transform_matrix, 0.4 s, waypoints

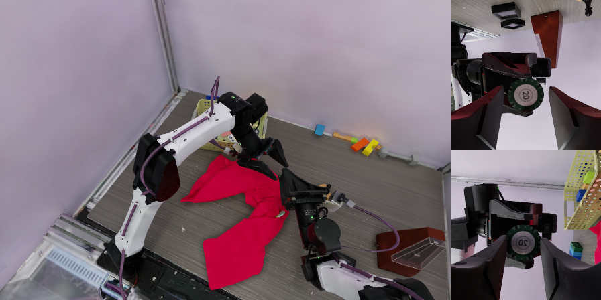R 366 -33 201, 88 46 12, 10 7 -99, 39. L 374 -5 198, -15 -68 -72, 95 -29 7, 51. Camera -12 -10 803, 53 23 -82, 40 -92 0
right matrix: 0.467 0.099 0.879 0.366 -0.884 0.069 0.462 -0.033 -0.015 -0.993 0.120 0.201; gripper: 0.039
left matrix: 0.254 0.955 -0.155 0.374 0.672 -0.290 -0.682 -0.005 -0.696 0.069 -0.715 0.198; gripper: 0.051

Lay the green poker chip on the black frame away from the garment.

right matrix: 0.473 0.107 0.874 0.365 -0.881 0.078 0.467 -0.033 -0.019 -0.991 0.131 0.204; gripper: 0.031
left gripper: 0.052
